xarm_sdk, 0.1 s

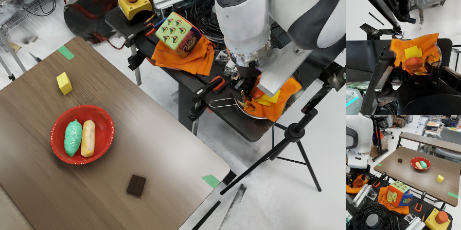R 216 230 31, -26 20 -94, 96 8 -25, 76. Camera 639 383 686, -29 -33 -90, -73 68 -2
arm.set_servo_cartesian([216.4, 229.6, 31.3, -165.1, -12.4, 91.6])
arm.set_gripper_position(731)

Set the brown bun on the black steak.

arm.set_servo_cartesian([215.8, 228.4, 31.4, -164.9, -12.4, 91.5])
arm.set_gripper_position(691)
